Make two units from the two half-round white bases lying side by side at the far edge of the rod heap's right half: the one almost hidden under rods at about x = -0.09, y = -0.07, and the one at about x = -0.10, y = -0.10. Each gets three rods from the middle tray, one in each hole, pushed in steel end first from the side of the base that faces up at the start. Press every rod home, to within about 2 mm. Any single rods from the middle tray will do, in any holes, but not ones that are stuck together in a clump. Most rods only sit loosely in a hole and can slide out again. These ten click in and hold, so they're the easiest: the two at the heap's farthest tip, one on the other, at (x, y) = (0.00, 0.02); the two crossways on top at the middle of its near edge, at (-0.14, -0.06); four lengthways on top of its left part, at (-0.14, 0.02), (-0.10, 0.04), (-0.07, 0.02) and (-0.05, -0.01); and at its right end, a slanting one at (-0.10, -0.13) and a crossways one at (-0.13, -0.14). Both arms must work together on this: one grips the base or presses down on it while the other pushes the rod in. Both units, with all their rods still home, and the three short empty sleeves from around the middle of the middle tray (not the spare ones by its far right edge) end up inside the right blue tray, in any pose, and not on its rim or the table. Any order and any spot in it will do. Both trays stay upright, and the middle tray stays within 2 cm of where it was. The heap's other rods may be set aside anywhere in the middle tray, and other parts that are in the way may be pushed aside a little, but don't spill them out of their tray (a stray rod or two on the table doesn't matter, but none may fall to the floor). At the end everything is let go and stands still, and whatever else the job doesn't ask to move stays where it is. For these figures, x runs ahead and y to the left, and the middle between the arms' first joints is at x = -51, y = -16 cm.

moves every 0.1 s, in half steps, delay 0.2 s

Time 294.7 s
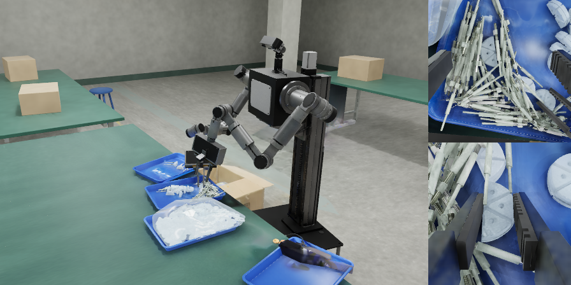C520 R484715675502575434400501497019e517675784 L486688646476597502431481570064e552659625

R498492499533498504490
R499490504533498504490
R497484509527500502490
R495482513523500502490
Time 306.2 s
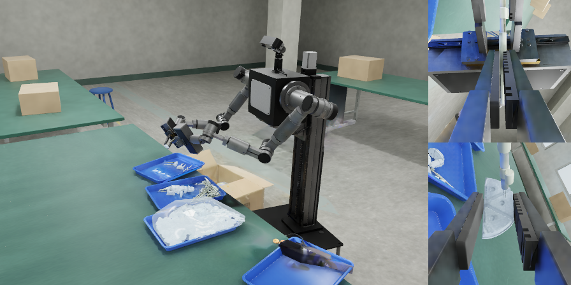C520 R438677717484519403445417493019e514679817 L449668726447526581448415494003e559664658

hold
L496510500499498497498
L489522502497496497498
L484520496
L484516492e485496471
L483512489e483496466
L483512487
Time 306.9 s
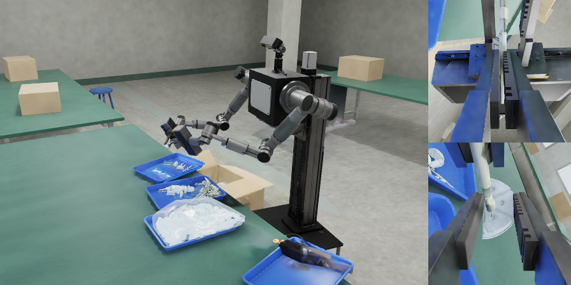C520 R438677717484519403445417493019e514679817 L447672726446528580447415494003e558664658

L485510490
L483510489
L487508489
L492504493
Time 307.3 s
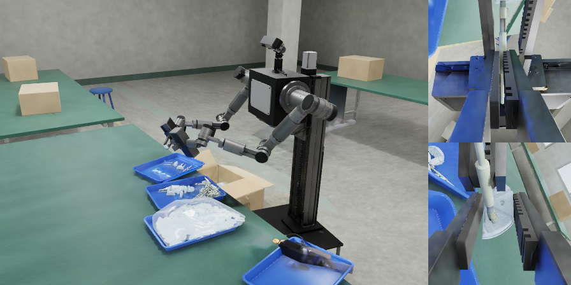C520 R437677717483519403445417493019e514679817 L444674725447527580447415494003e555662653

L498502499e497502486
L505496504e502506488
L506498500
L504498501
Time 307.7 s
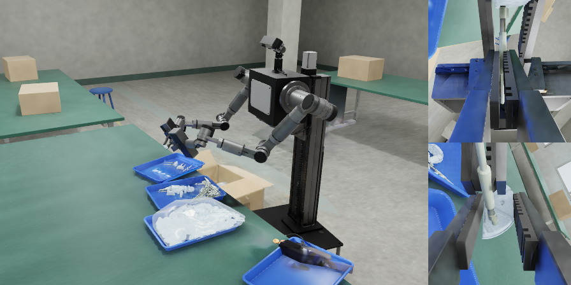C520 R437677718483519403445417494019e514679817 L443674725447527580447415494003e554662651

hold
hold
hold
hold
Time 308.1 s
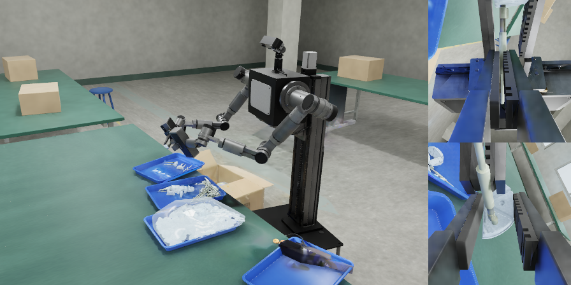C520 R438677717483519403445417493019e514679817 L444674725446528580448415494003e555663651

L503502499501500498514
L505502498501500498508
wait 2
L505496487
L512492474
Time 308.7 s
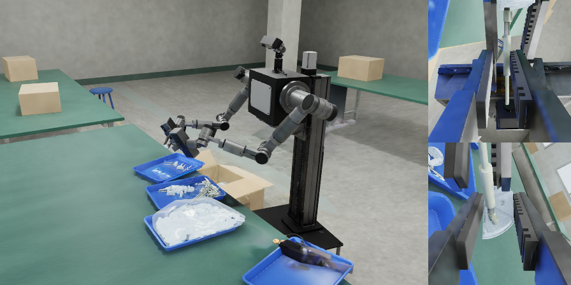C520 R438677717483519403445417493019e514679817 L444674724446528580447415494012e555663651

L524496451490502503500
L538502433480504503500
L540524438453512506500
L541542453428520510500
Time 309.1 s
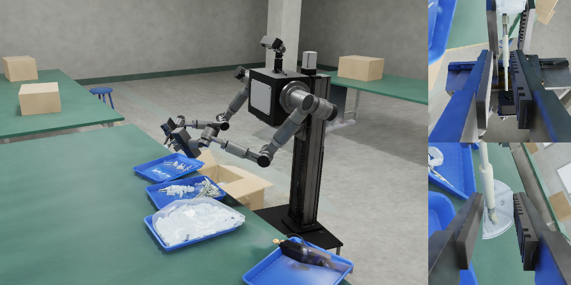C520 R438677717483519403445417493019e514679817 L447673718446529579448415496012e557665648

L538546454423528508504
L539546457425532506500
L540542455428538503500
L542540460430542498500
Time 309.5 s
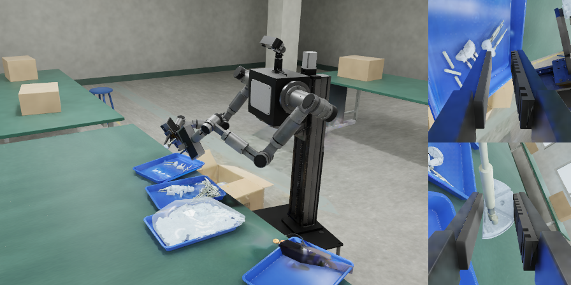C520 R438677717483519403445417493019e514679817 L457682706457565562457424549014e552660638

L541538460434544493505
L539538457437546487505
L541536458440550482505e462434552
L541536460446550480500e474442571
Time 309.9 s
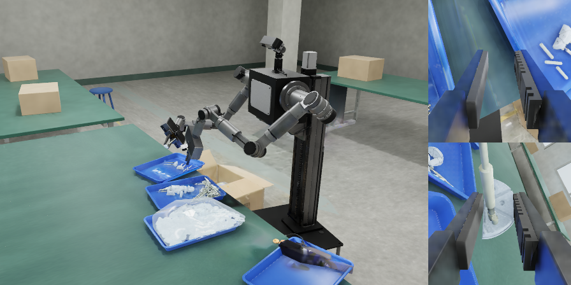C520 R438677717483519403445417493019e514679817 L467693697475592531479463591018e541647637

L540538468454544479500
L541540470463538478500
L534536478479522488500
L529538485491506495500e519540511
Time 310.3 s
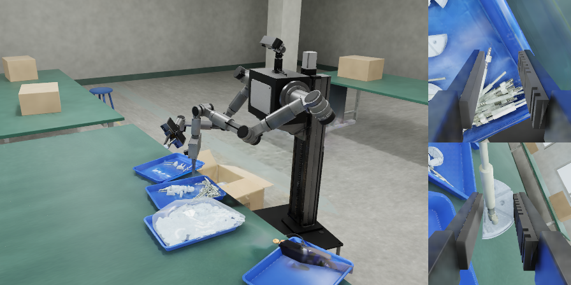C520 R438677717483519403445417493019e514679817 L476702688496600498512502599022e535636648

L522530493e522544510
L517522495
L509512499
L505508498
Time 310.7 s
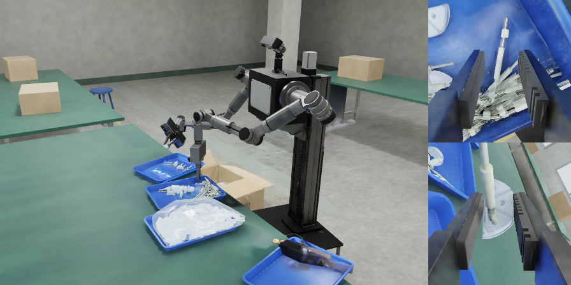C520 R438677717483519403445417493019e514679817 L481709686500600491518509598022e537639652

L503504499
Le506510507
Le506510507
hold
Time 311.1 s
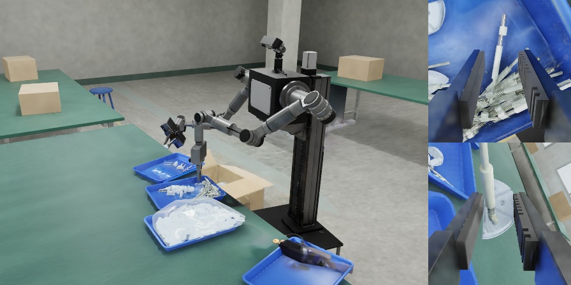C520 R438677717483519403445417493019e514679817 L482710685500600491518509598022e538641652

hold
hold
L502502501502510501495
L504506500502520501495
L505514498500522500491
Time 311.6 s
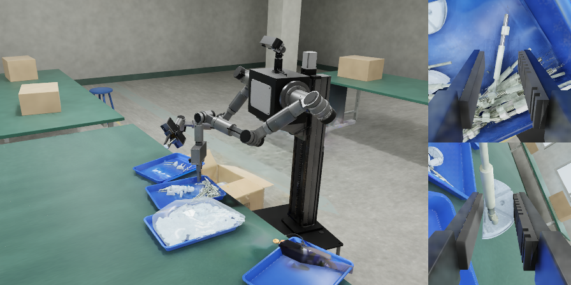C520 R438677717483519403445417493019e514679817 L482710685499600491520508598021e539642652

L506518496500522500492
L506518496500512500500e514522507
L504516495e515520516
L503512497
